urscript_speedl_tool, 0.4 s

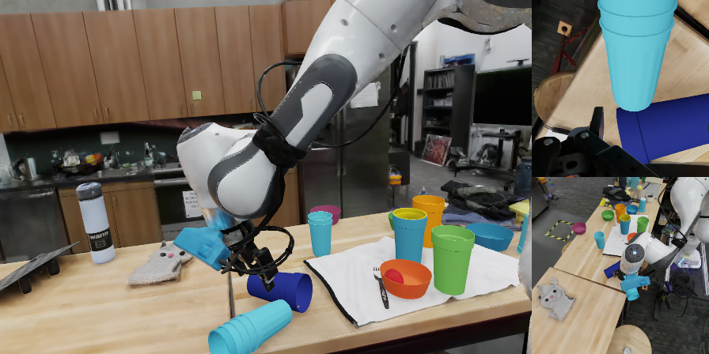R -52 369 576, 21 96 16, -66 2 75, 88. Camera 493, -2 24 97, 100 9 0

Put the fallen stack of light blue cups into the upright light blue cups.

speedl(in_tool([0.061, -0.019, 0.004, -0.01, -0.05, -0.04]), a=5)
rq_move(0)
